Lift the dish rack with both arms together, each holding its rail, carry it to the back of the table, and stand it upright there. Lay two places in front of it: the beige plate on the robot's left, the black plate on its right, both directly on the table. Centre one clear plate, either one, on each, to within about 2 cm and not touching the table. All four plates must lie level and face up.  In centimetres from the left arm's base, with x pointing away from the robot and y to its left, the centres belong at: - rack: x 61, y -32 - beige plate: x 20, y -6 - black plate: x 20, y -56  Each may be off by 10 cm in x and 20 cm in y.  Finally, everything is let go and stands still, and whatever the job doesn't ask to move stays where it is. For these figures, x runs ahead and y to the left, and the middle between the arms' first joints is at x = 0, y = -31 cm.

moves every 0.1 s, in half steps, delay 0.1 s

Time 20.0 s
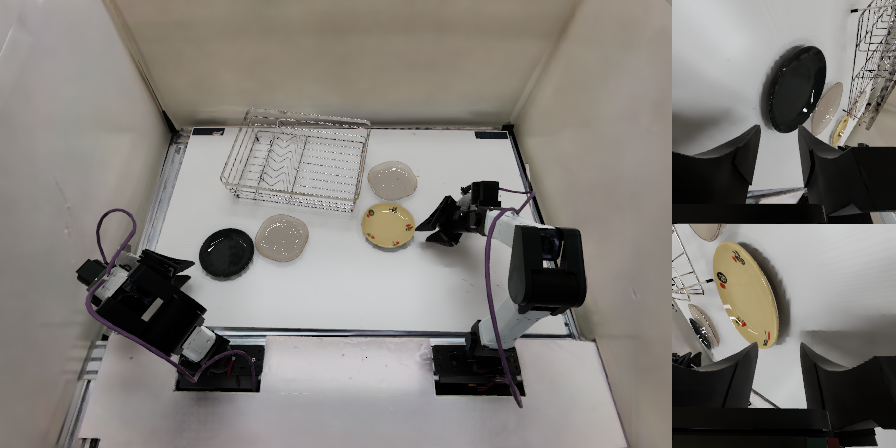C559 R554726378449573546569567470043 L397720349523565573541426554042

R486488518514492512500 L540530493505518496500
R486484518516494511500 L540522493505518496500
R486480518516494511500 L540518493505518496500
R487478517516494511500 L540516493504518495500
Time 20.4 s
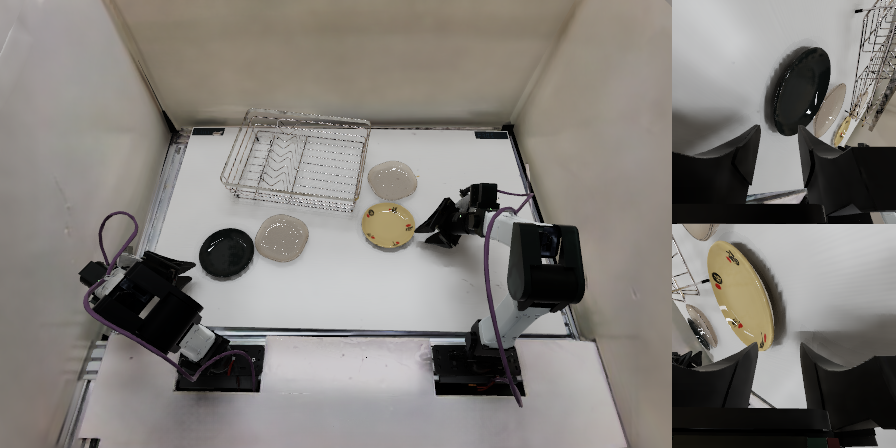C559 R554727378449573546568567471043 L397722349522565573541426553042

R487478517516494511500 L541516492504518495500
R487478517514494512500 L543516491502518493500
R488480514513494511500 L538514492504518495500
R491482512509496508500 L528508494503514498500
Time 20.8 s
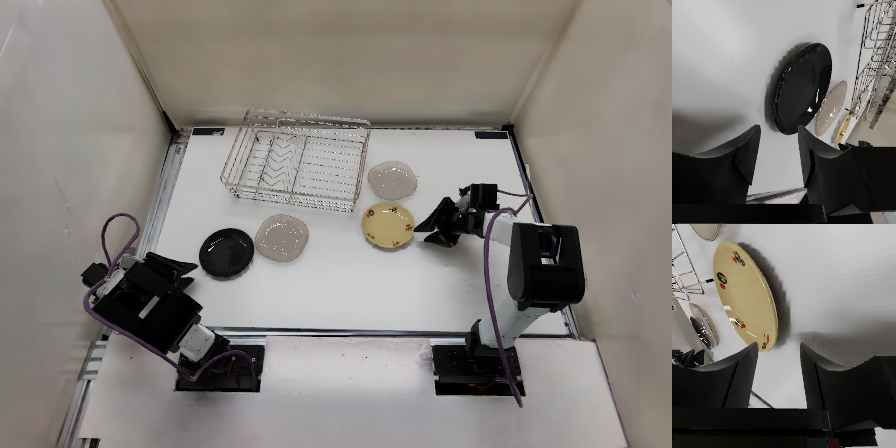C559 R553726379446569548567570475043 L399723349525564573541425552042

R496488508505498504500 L519504496503510498500
R500494503 L512500499502506499500
L506500498
hold
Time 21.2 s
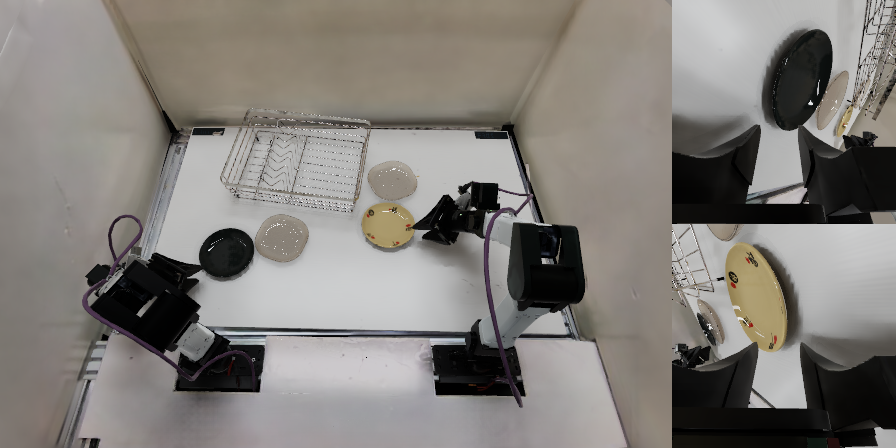C559 R552725380444567549566572477043 L402724348529562572543424548042

hold
hold
hold
R498514504500500500490 L501514504500500500490
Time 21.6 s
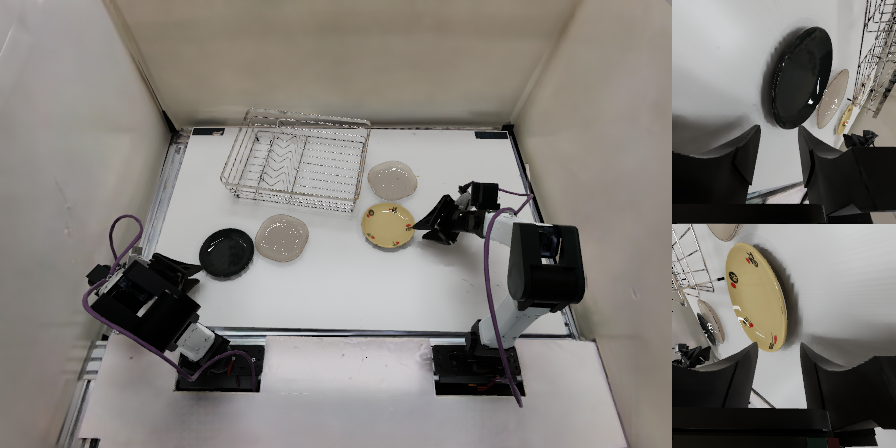C559 R552724380444567549566572477043 L402724348529562572543424548042

R494530505500500500490 L504528509500500500490
R490544507500500500489 L505540514500498500489
R485554503 L500544517
R482552503 L492538523502496506500
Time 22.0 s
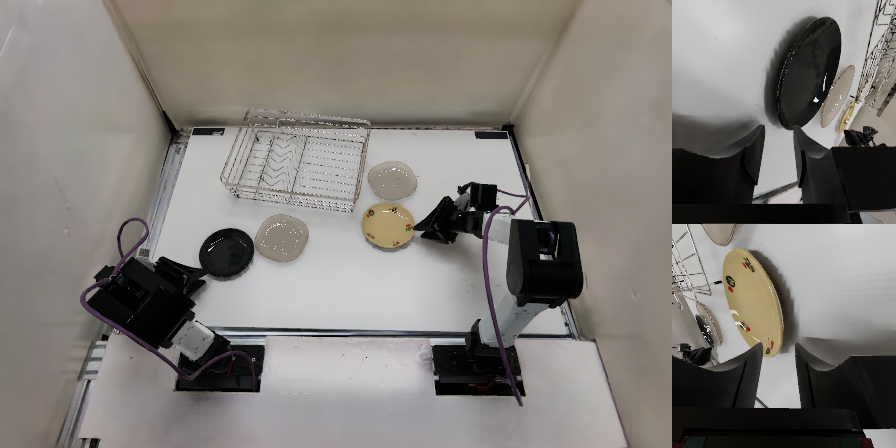C559 R552729381444567549566572477030 L406729348533563571541423549030

R478544507 L489534526503496508500
R474534509 L489526528504496509500
R476532508 L491528524500494510500
R478532501495504496500 L491528519495494514500
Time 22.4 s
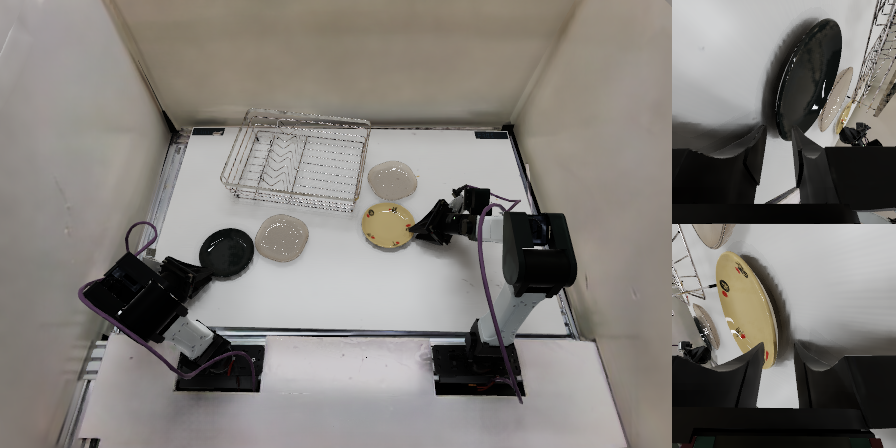C559 R549731383442564551564574481029 L408731352535558574539419544028

R480532497492504496500 L489528516491494514500
R482534493489504496500 L488530511491492514500
R484536492488504494500 L486530508488490514500
R490540490488504494484 L484536502488490514484
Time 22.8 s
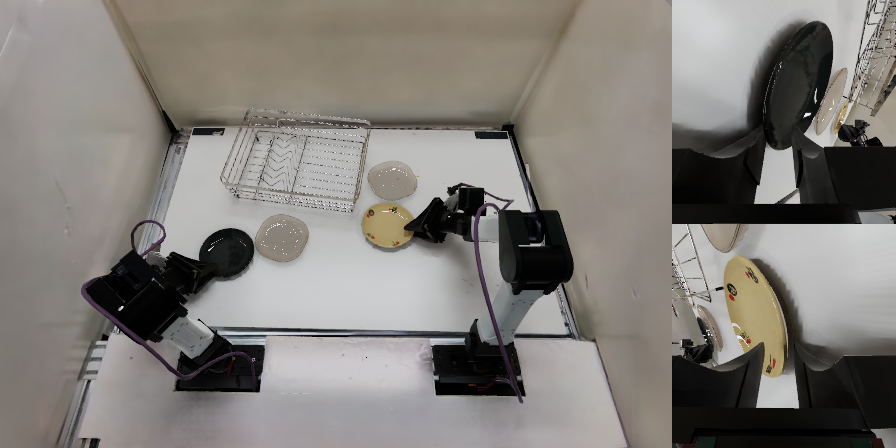C559 R546731385441562551563575482029 L410731355536556575539418542028

R493544488488504494484 L482540499486490515484
R498542487490504493476 L480540497488492514476
R499536488491504492487 L479532498489492513487
R501528487492502493494 L479524498489494513494
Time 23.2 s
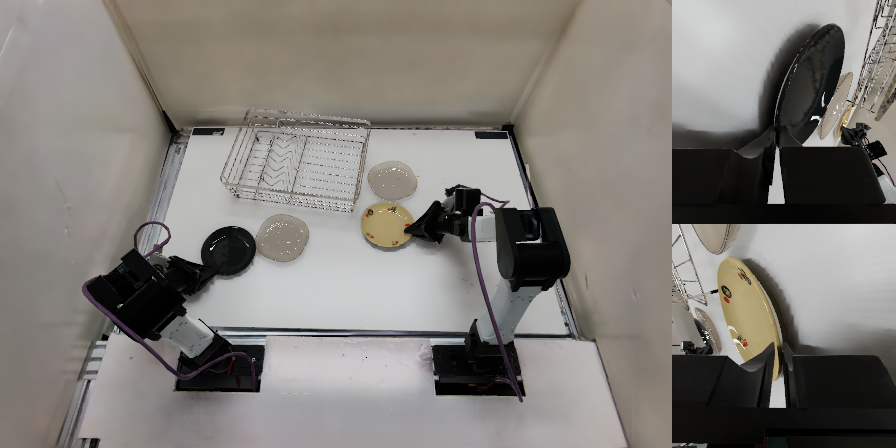C559 R545733385442563551563575480005 L410733356535557574539419544004

R499522486491502494500 L479518495491494514500
R501510484491502494500 L479508495489494516500
R504500485491502494500 L479496495489494516500
R507486482491502492496 L478480497489494516496
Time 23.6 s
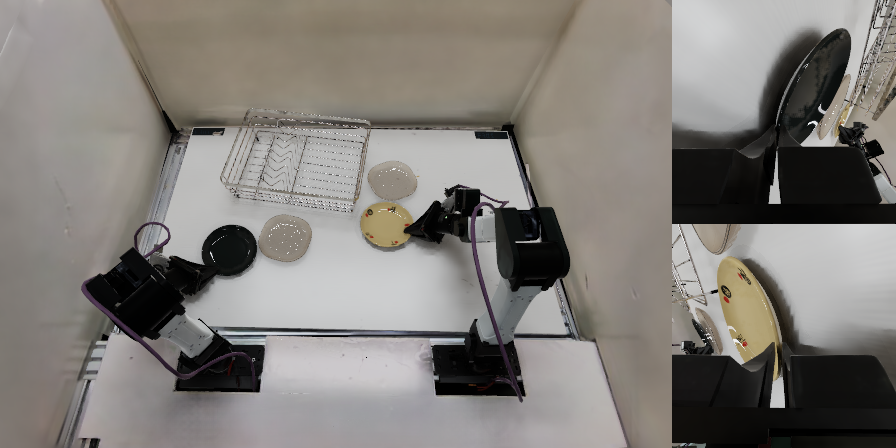C559 R545733385442563551563575480005 L410733356535558574539420545004

R510474480491502492496 L478464497491494514496
R514450482492502493496 L477440502494496512496
R517430485498500494496 L476420508498496511496
R517410493 L477410509500498510496
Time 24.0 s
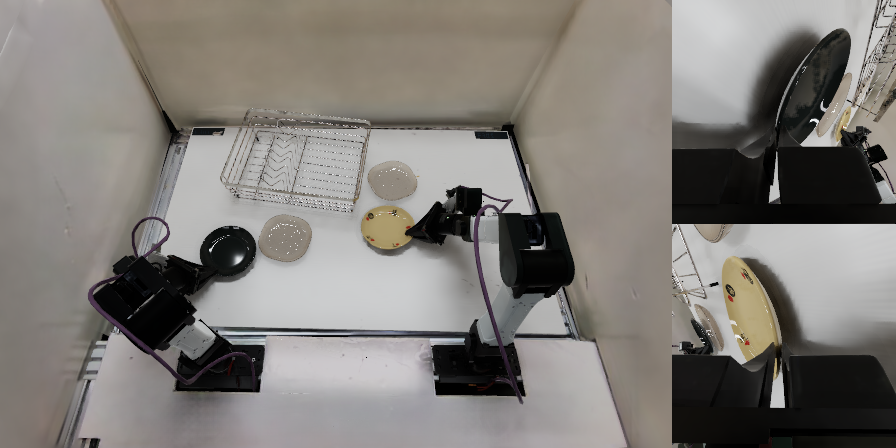C559 R546728381443567548564572475005 L409725355532561572541422548004

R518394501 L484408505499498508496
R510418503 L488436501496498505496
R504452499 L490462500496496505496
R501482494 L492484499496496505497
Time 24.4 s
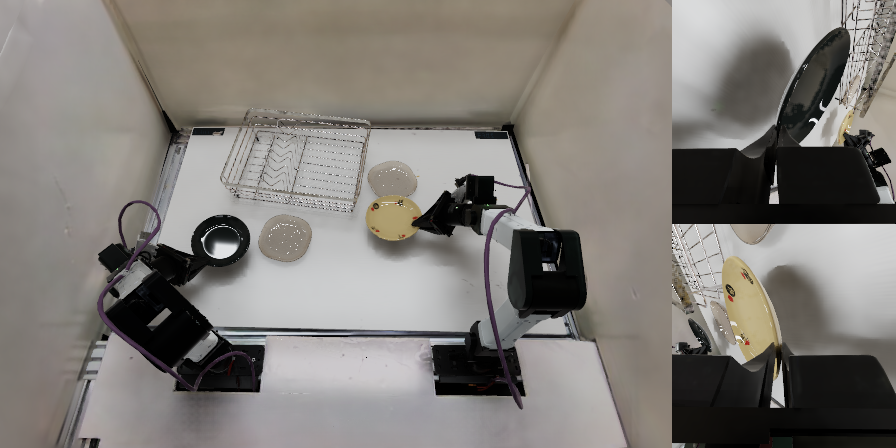C559 R548717382444566550565573477005 L409717355532562572542423548004

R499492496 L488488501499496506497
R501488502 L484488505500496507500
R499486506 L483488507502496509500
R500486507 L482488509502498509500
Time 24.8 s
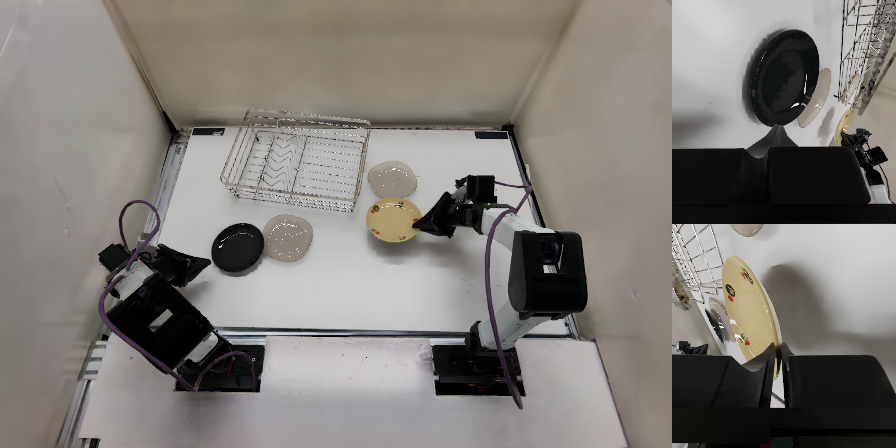C559 R548718380444568548565572475005 L409717354532562571541423549000

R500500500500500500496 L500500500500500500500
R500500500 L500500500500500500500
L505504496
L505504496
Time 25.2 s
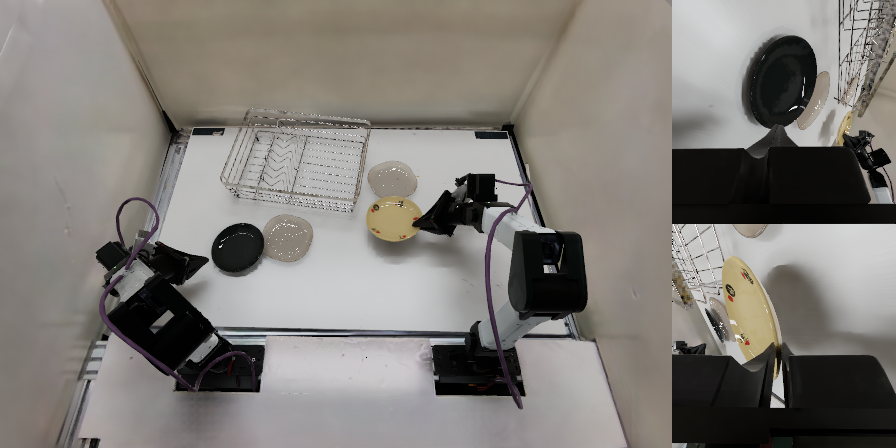C559 R548717380444568548566572476005 L408715355531562572542423548000

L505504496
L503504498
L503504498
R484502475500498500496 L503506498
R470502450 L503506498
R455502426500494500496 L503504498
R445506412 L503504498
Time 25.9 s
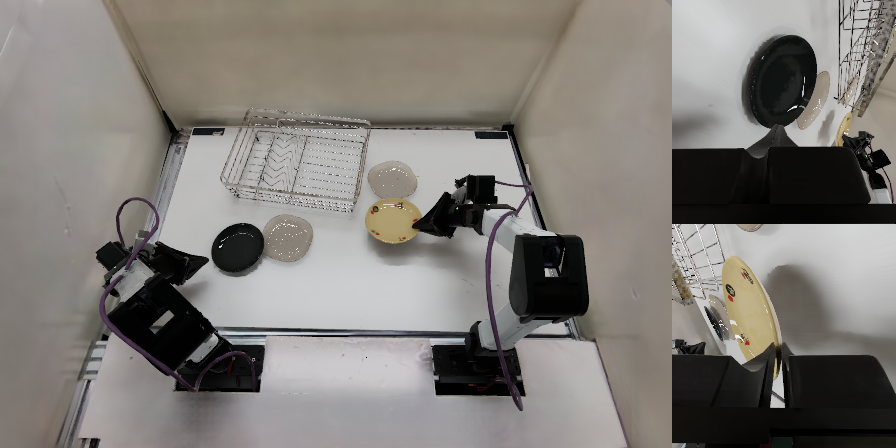C559 R545716374442567547566572479005 L408715355531562572542423548000

R444508417500496500496 L503504498
R461514440 L503504498
R462514446497502500496 L503504498
R458514446 L503504498
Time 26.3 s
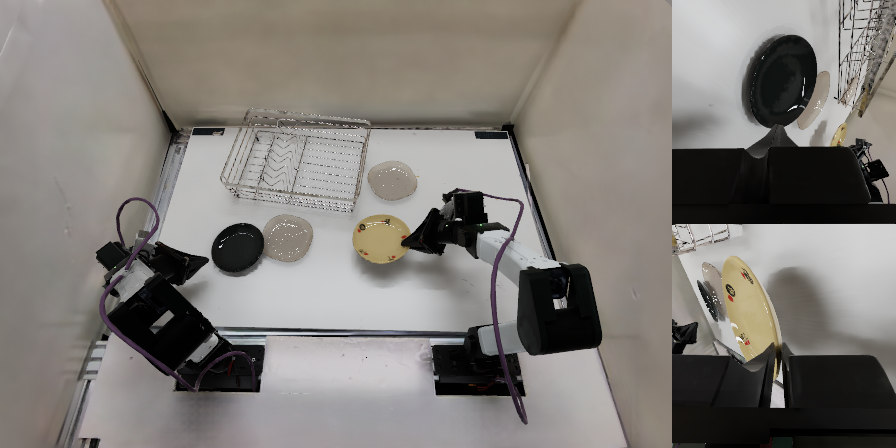C559 R538715364440567545567572482005 L408716355531562572542423548000

R447516432497502500496
R458514444
R457512452500504500496
R455514456
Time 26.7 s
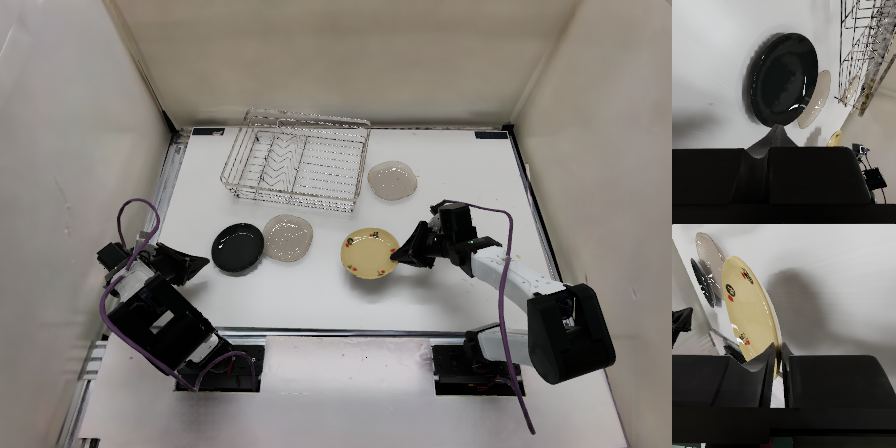C559 R530715354439567542568572484005 L409716355531562572542423549000

R442518446499504498496
R455516456
R453514467500508500496
R447514472500510500496
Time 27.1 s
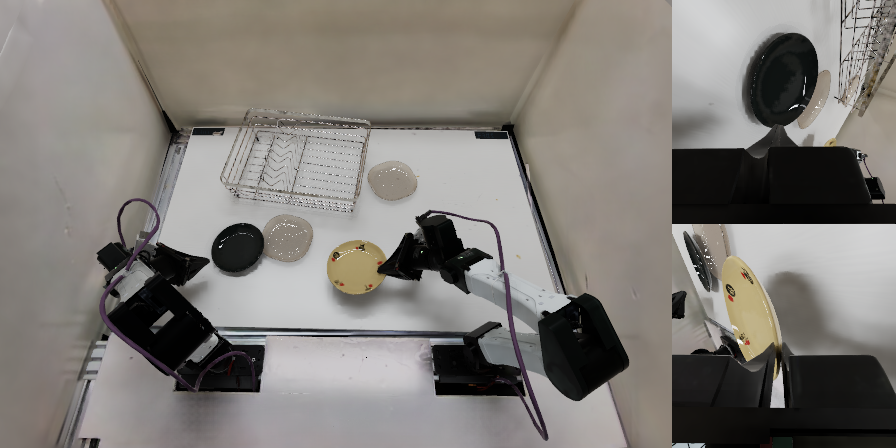C559 R521716346437567539568572487005 L409716355531562572542423549000

R432516465500508500496
R445512473501508502496
R447516485500510500496
R441518491500512500496
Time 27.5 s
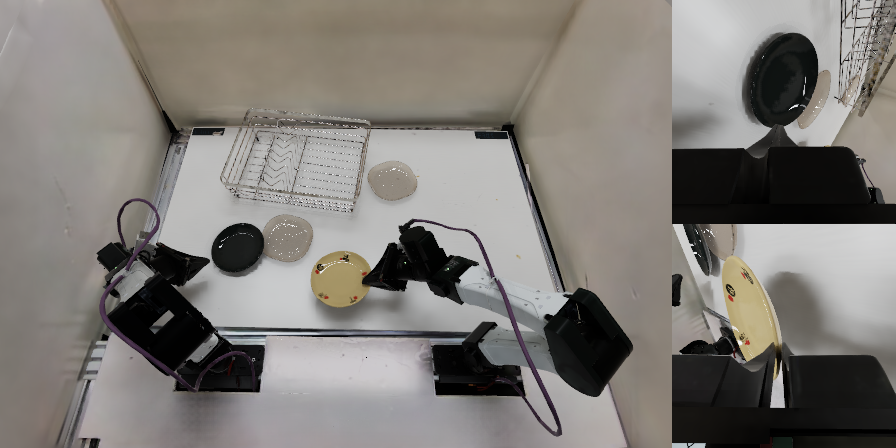C559 R511715338435567536569572490005 L409716355531562572542423549000

R426518487502510499496
R435506493504508502496
R430502507508510507496
R429508512509512508496
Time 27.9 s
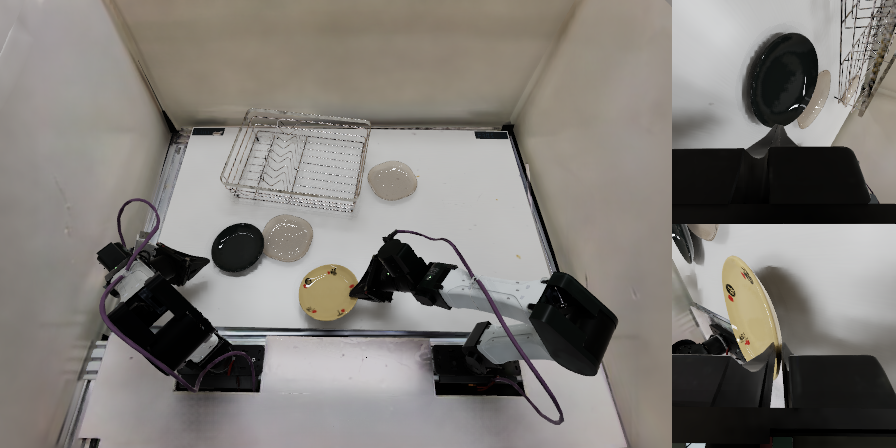C559 R501721333437570533572569490005 L409716355531562572542423549000

R430518509508510507496
R446526508508508507496
R466524518510512510496
R476520525511512512496
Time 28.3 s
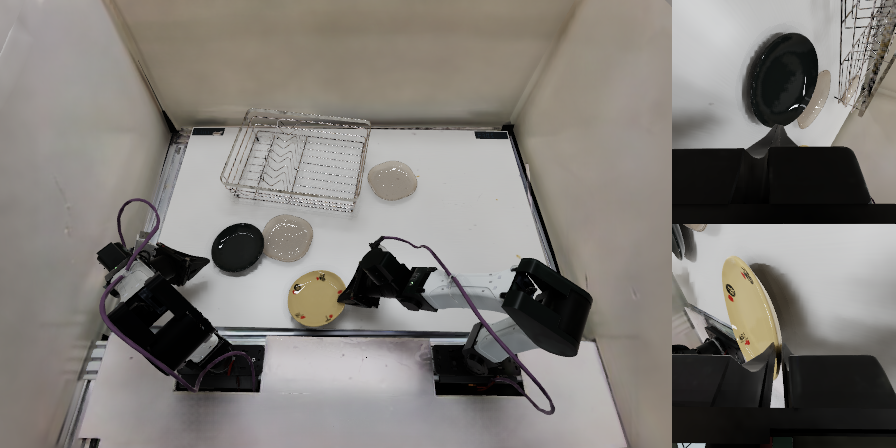C559 R495726332437570533572569490005 L409716355531562572542423549000

R485524521509512508496
R493530510506508505496
R501530504504508502496
R502528503504508502496
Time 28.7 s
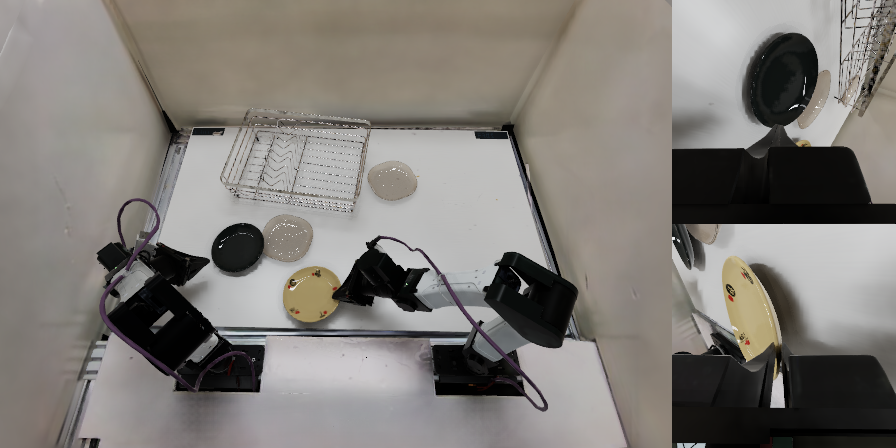C559 R493728333436568535570571490005 L409716355531562572542423549000

R502528503504508502496
R505530504503508500496
R507534502501508502497
R507530502501506502496
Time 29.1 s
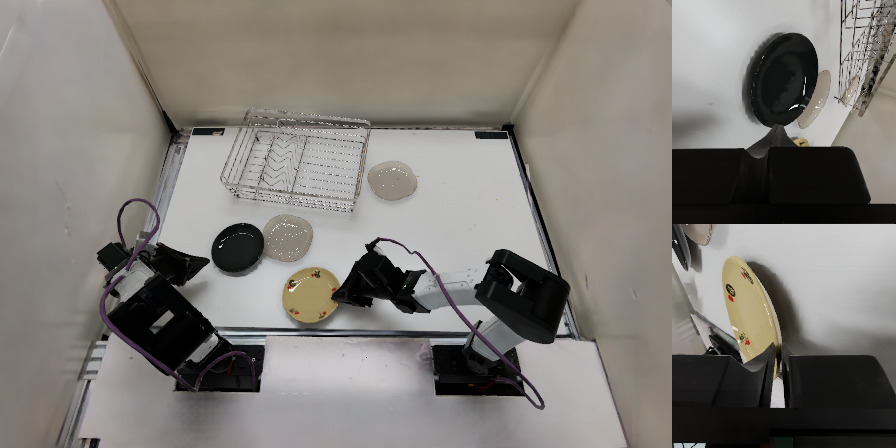C559 R493730333436568536570571490005 L409716355531562572542423549000

R507522502501506502496
R507518500502506499497
R509518498502506499496
R510518497502506499496
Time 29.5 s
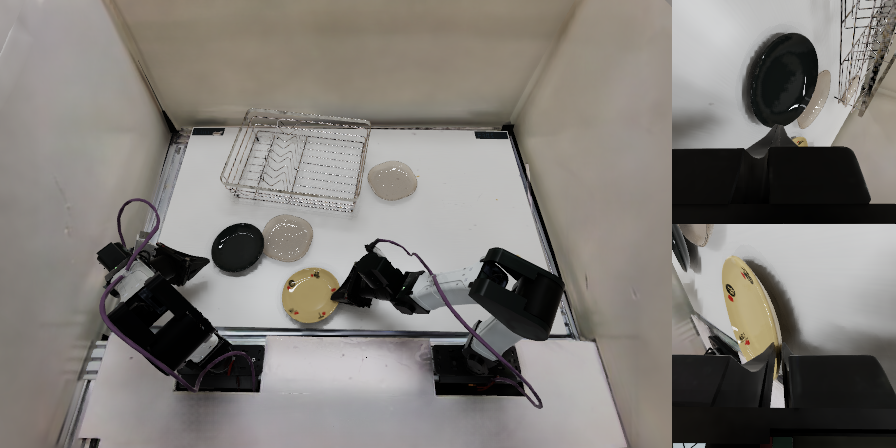C559 R492731334435567536569572491005 L409716355531562572542423549000

R510518500502506499496
R510516500500506497496
R507516500500506497497
R509514498499504496497
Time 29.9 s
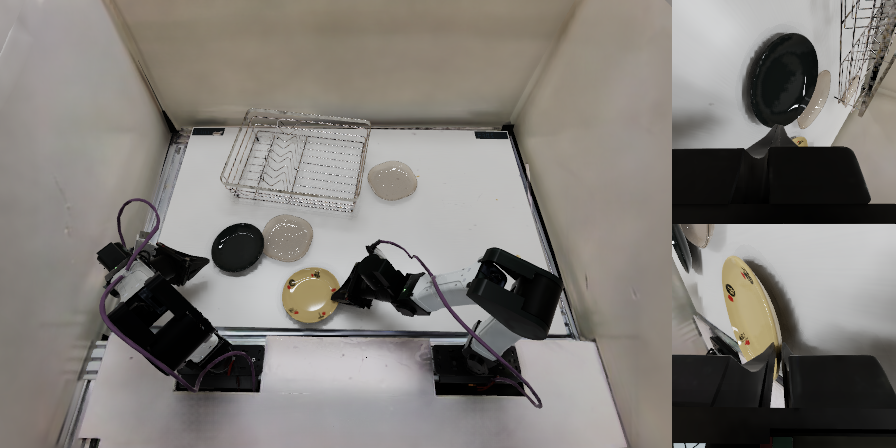C559 R492731334435565538568573490005 L409716355531562572542423549000

R509512498
R510512500498502494496
R510512500498502494496
R509512498498500494496
R509512498498500494496
R509512498498500494496
R509510498
R509510498
R508510497
R508510497
R506508495
R508508497
R506508495
R508508497
R505506496
R503504498499500496514
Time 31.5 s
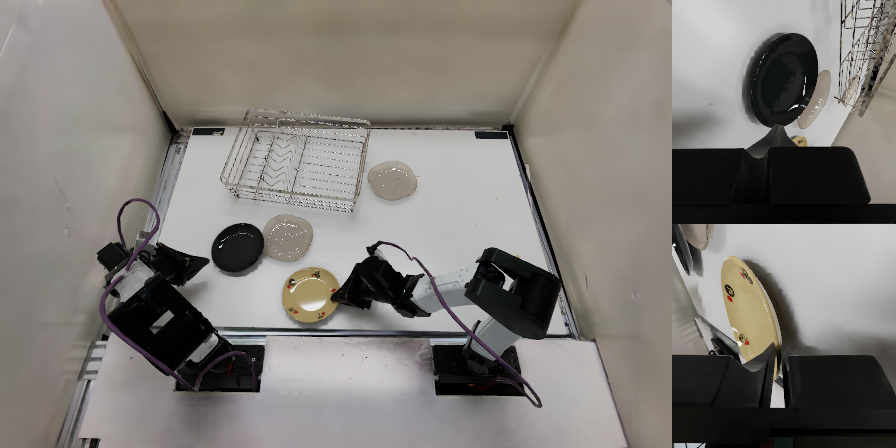C559 R493732334436566538568573489005 L409716355531562572542423549000

R500502497500500497509
R493494500500500500518
R488486504501500502510
R492486503501500502513
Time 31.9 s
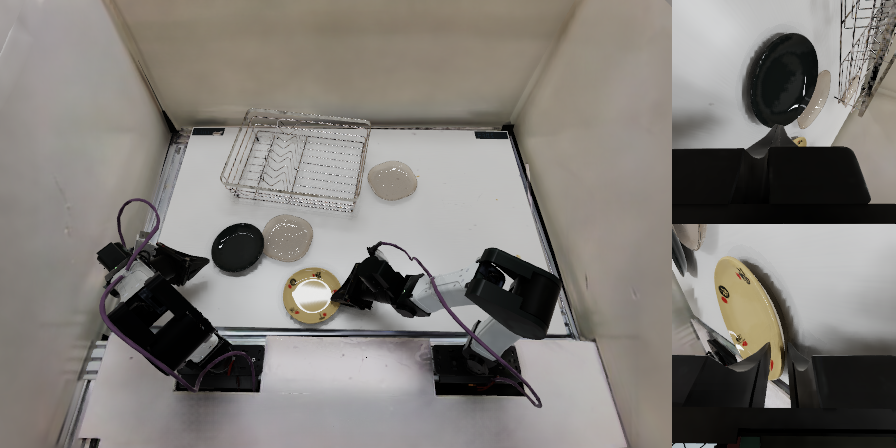C559 R492732334436567539568572489022 L409716355531562572542423549000

R501492502500500500506
R523490498
R544488492
R559456489
